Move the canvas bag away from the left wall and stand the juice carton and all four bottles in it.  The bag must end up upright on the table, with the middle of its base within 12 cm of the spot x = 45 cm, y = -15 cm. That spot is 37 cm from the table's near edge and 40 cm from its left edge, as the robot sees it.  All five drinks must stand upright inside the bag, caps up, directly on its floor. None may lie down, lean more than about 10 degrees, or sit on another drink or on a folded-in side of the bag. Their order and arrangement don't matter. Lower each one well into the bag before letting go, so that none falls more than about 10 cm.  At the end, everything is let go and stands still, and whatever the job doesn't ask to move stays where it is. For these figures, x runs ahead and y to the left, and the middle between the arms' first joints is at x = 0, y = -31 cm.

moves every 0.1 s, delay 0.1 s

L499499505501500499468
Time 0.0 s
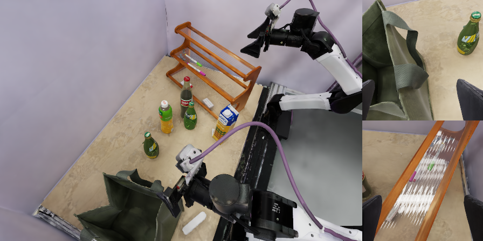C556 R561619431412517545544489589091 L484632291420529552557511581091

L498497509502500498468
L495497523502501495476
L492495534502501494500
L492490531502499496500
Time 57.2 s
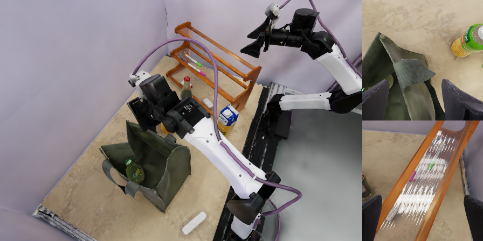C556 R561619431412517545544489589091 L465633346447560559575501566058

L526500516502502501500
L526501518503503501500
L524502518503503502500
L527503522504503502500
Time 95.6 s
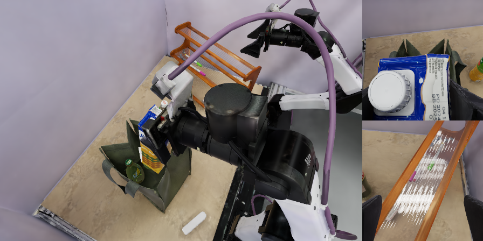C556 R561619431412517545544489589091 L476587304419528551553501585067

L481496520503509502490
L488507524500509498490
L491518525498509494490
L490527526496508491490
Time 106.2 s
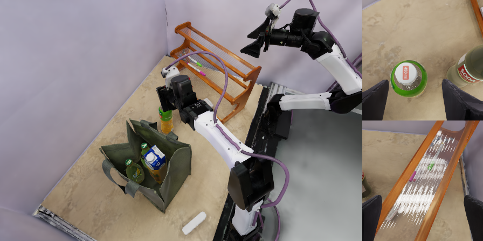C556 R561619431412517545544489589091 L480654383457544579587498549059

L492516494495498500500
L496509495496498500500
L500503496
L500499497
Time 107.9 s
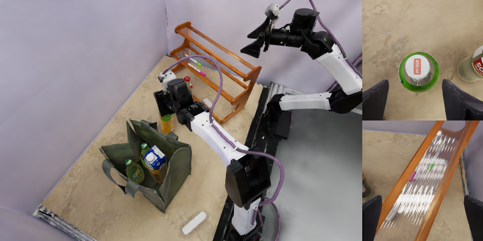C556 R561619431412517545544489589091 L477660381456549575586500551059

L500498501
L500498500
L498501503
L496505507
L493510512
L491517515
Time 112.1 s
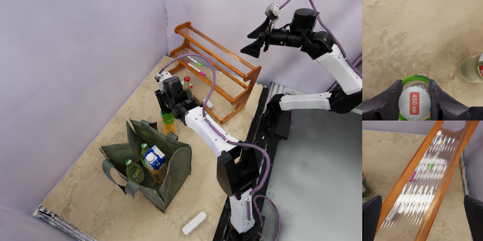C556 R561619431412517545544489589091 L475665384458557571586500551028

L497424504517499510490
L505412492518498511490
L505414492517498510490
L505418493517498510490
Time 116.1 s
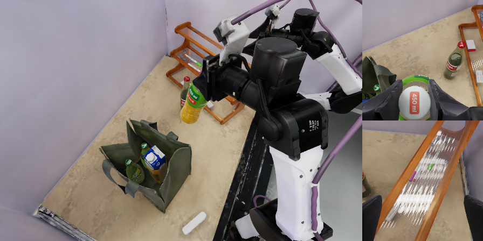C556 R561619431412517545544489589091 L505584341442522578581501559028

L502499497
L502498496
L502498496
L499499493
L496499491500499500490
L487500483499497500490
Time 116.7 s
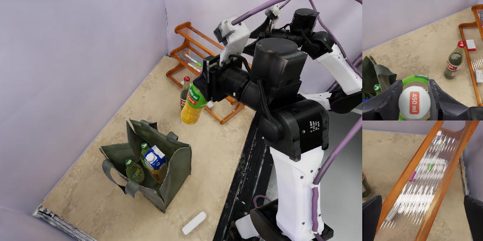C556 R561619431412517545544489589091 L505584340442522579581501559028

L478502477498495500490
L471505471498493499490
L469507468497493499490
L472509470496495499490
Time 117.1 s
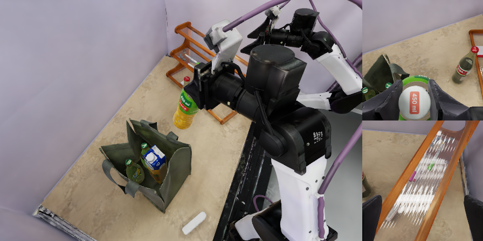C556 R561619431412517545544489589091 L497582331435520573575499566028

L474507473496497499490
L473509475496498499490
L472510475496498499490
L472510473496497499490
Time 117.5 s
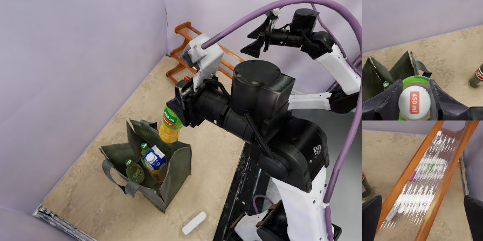C556 R561619431412517545544489589091 L487582320428520566567499574028

L472507473497498499490
L473505475498499499490
L473505477498499499490
L471506480497499499490
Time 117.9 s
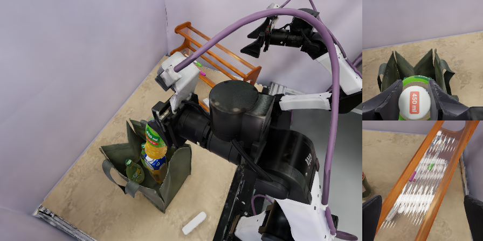C556 R561619431412517545544489589091 L478583308421521558559499580028

L472511490496501497490
L471517499496502495490
L470528510494504492490
L470537517492505489490
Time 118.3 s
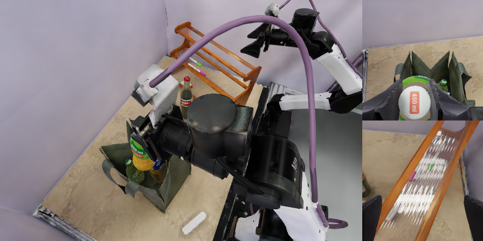C556 R561619431412517545544489589091 L470584302419522554555499583028

L475534516493505490490
L474538517492504490490
L477539517492504490490
L478539516492503490490
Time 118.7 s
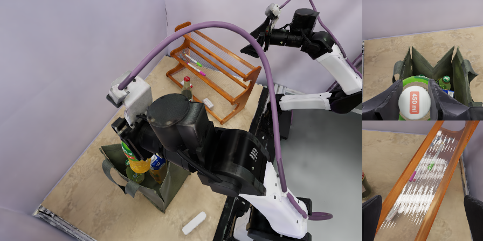C556 R561619431412517545544489589091 L462592305422531554556499583028

L474548518491503488490
L470556518491502487490
L473553515491501489490
L477553512493501492490
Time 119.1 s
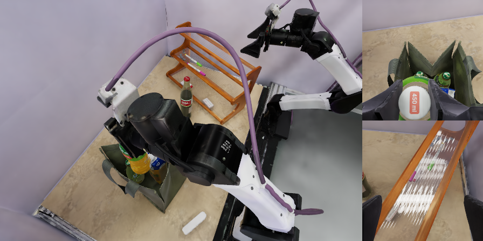C556 R561619431412517545544489589091 L457602309426541553558499582028

L481550510495501496490
L486541508497502499490
L494534504
L499526503501503505490
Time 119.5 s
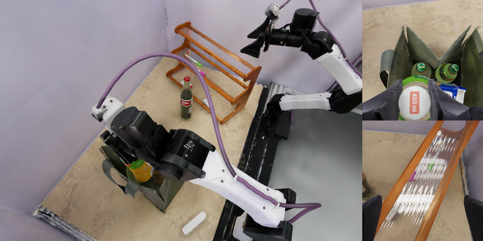C556 R561619431412517545544489589091 L451621312430551549557498582028

L501517503502503506490
L501522503502504505490
L498527505501505504490
L498527505501505503490
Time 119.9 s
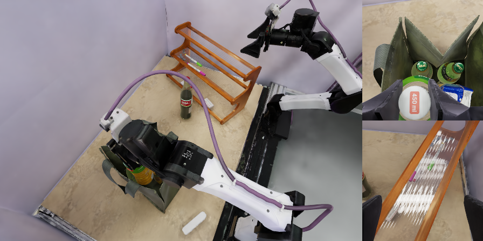C556 R561619431412517545544489589091 L451630311428549550557499582028

L500532506500507501490
L500533507500508501490
L501523506501507502490
L501525505500507501490
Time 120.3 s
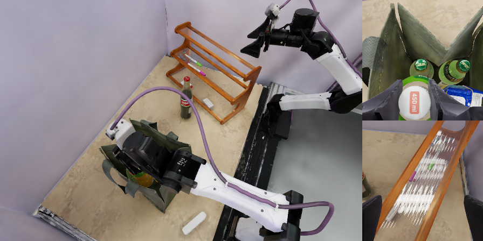C556 R561619431412517545544489589091 L451642313430550551559499581028

L499526505500507501490
L498530505500507501490
L499535505499507500490
L499534504499506499490
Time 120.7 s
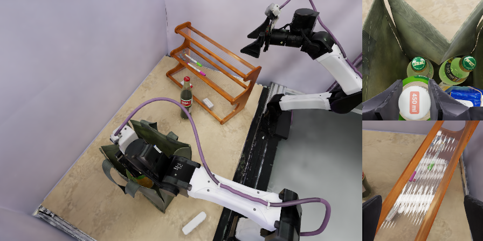C556 R561619431412517545544489589091 L450651314432550553561500579028

L499530504499506499490
L498522503500505499490
L498521503500504499490
L499521503499504498490
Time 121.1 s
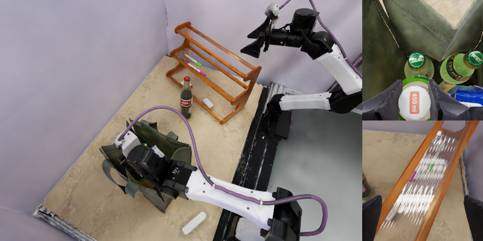C556 R561619431412517545544489589091 L450658314433550554563500578028

L499521503499504498490
L499520503499504498490
L499520503499504498490
L499521503499504498490
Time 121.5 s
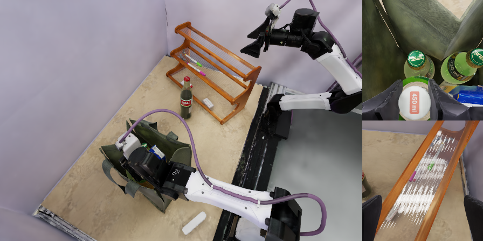C556 R561619431412517545544489589091 L450661314433550554563500578028

L499521503499504498490
L498521503499504498490
L498519503499504498490
L498516503499504498490
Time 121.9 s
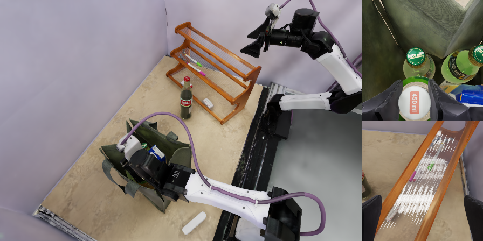C556 R561619431412517545544489589091 L450664314433550554563500578028

L498515503499504498490
L499514503499504497490
L499514503499504497490
L500513502499503497490
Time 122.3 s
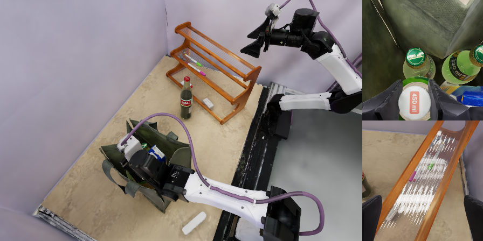C556 R561619431412517545544489589091 L450665314433550555564501577028

L500508502
L502504502
L502503501
L502503500
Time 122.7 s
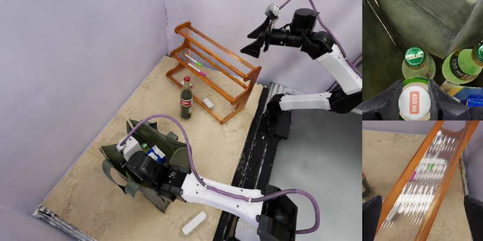C556 R561619431412517545544489589091 L449667315435551556565501576028

L502503500
L502503500
L502503500
L502503500
L502503500
L502503500
L502503500
L502503500
L502503500
L502502500
L502503500
L502503499
L502503499
L502502499
L502502500
L502503499
L502502500500500499515
L502502500500500499515
L502502500500500499514
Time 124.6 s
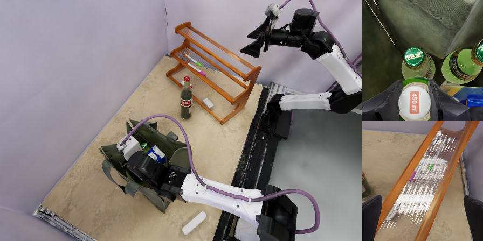C556 R561619431412517545544489589091 L449667315434550556566501575034

L503505498
L505507498499500497500
L505507498499500497500
L504507498498500497500
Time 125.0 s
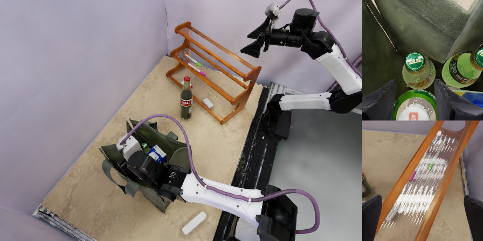C556 R561619431412517545544489589091 L448666316434549557566501576042

L505502497498500497500
L505496497498500497500
L507481496498500497500
L508465494498500497500
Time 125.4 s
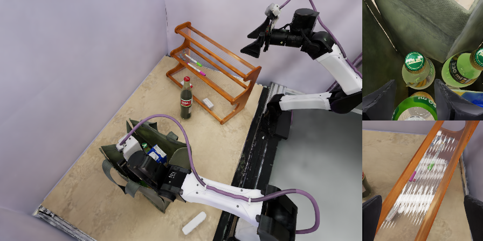C556 R561619431412517545544489589091 L449666315434549557566500576042

L508444493
L508428493
L508429492
L510440490
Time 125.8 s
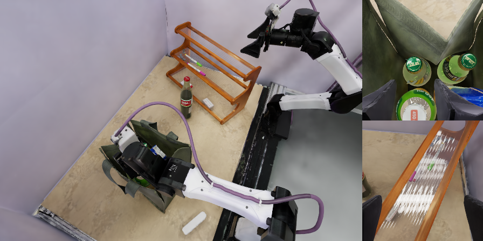C556 R561619431412517545544489589091 L449651316435550558566499575042

L513459497499500499516
L515471505499501499516
L519481518500503500512
L522484529502504502500
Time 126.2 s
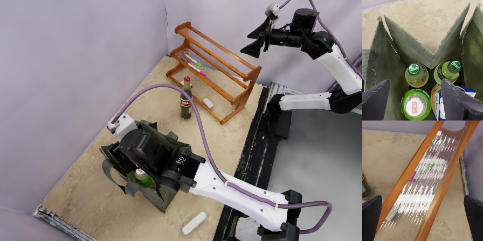C556 R561619431412517545544489589091 L452637316435548560567499574057

L521483532503504504500
L519482530504502507500
L516482530505501509500
L515484532506501510500
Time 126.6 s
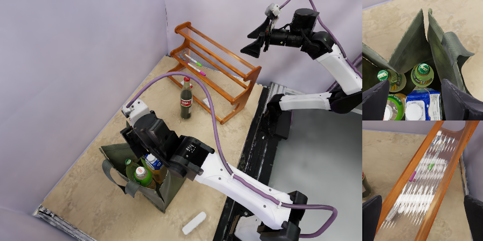C556 R561619431412517545544489589091 L461635328442546567574497567058

L514489534506501510500
L512491535506501510500
L511491534507500510500
L511490535508500510500
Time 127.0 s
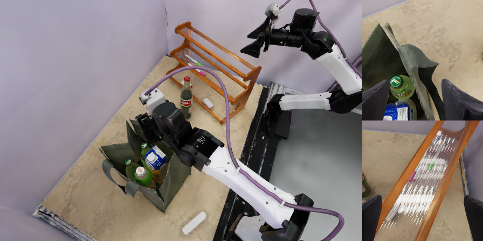C556 R561619431412517545544489589091 L470635341446541574580497560058

L511489535509500511500
L511488535509500511500
L510488536510500510500
L510488537510500510500
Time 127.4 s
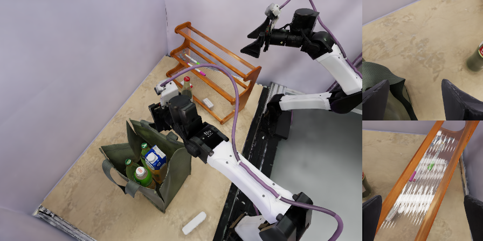C556 R561619431412517545544489589091 L477636353450534580584498554058

L509492538510500509500
L509497540509500508500
L508501541508500507500
L508501541508500507500
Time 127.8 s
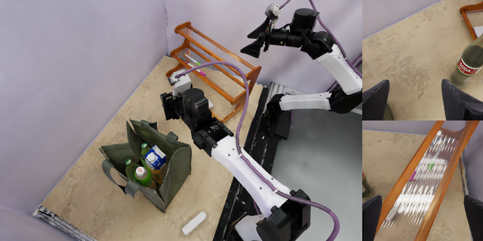C556 R561619431412517545544489589091 L485634365454524586588498548058

L509500541509500507500
L510499541510500507500
L510499541510500507500
L510500541510501506500
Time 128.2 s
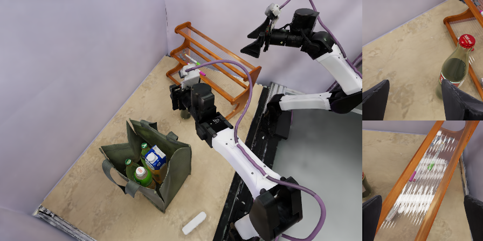C556 R561619431412517545544489589091 L492636378459516590591499541058

L510500541510501506500
L509499539510500506500
L503494529509498505500
L500491525510498505500
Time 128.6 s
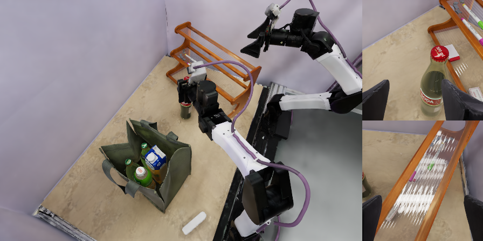C556 R561619431412517545544489589091 L499641390465511593594499535058

L497487521510498505500
L497486522511498505500
L497488520509498505500
L499487519509498504500
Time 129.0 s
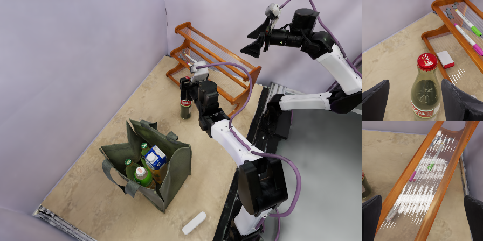C556 R561619431412517545544489589091 L500643396468506594595499533058

L498483515508498504500
L495482513509498504500
L494483512508498504500
L493487512508498504500
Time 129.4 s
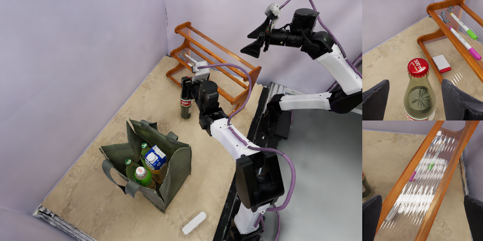C556 R561619431412517545544489589091 L502644399469503595595499531058

L494491513507498504500
L494490511507499504500
L495488509506499503500
L496486507506499503500
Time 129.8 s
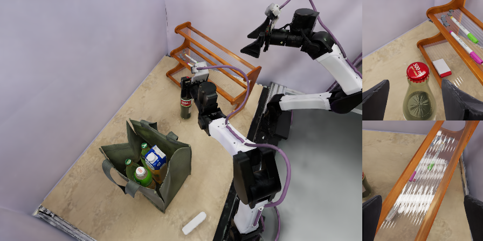C556 R561619431412517545544489589091 L501645402469500595595499531058

L496485505505498503500
L495486505504498503500
L495488505504497503500
L495489504503498502500
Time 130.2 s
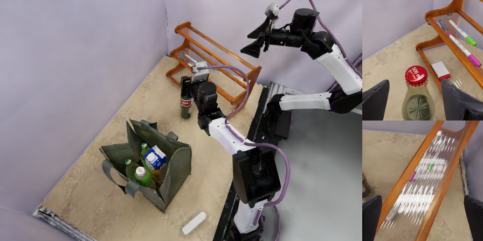C556 R561619431412517545544489589091 L501644402470498595595499530058

L496493502502498502500
L497497501
L497499500
L498501500
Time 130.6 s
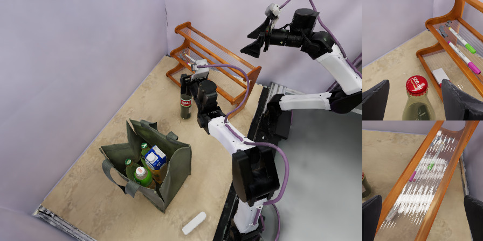C556 R561619431412517545544489589091 L501641403470495595595500530058

L498501499
hold
hold
hold
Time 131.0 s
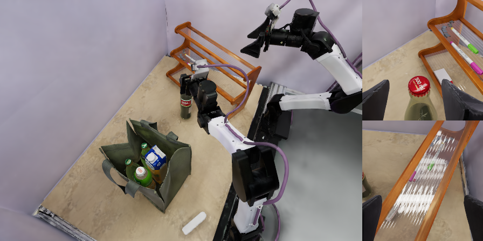C556 R561619431412517545544489589091 L500641403469495595595500531058

L499504504
L498508509
L497515514
L496520516
L497519514
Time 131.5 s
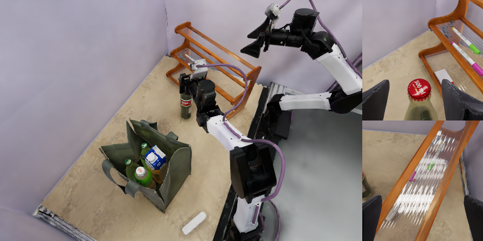C556 R561619431412517545544489589091 L499644406469495595595501531058

L497514512
L498505509
L499501507503500500500
L499501506
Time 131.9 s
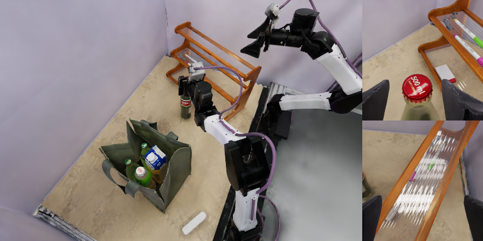C556 R561619431412517545544489589091 L498650410469497595595501532058

L499503505
L499505506
L499506506
L499504505
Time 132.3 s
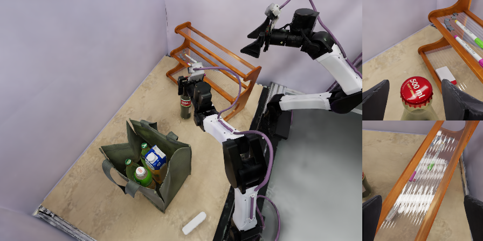C556 R561619431412517545544489589091 L498652411468496595595501532058

L500501503
L501499501
L501496501
L501497501
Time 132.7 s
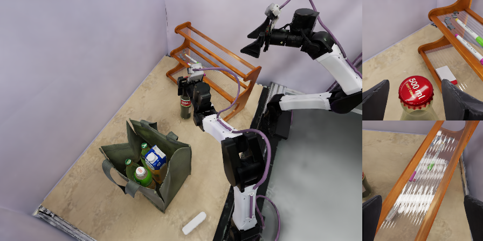C556 R561619431412517545544489589091 L497653412468496595595501532058

L501498501
hold
hold
hold
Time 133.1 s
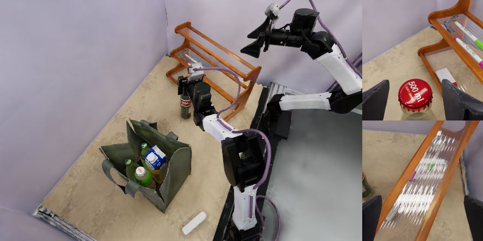C556 R561619431412517545544489589091 L498652412468495595595501532058

hold
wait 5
L500500499500500500460
L500500499500500500460
L500500499500500500460
